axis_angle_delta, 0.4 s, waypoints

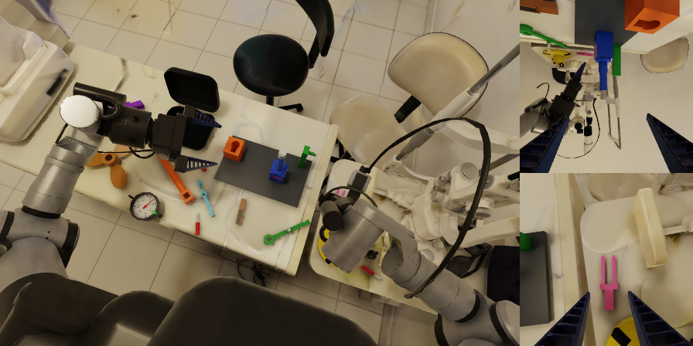R 390 -164 55, 50 -6 -87, -14 -99 -1, 51. L 401 193 187, 24 -88 -42, 96 27 -2, 103. Camera 163 0 786, 32 10 -94, 31 -95 0

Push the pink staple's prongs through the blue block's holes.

right position: 2.2 -0.3 -3.7; rotation: -0.23 0.75 -0.62 1.0; gripper: 5.1
left gripper: 10.3
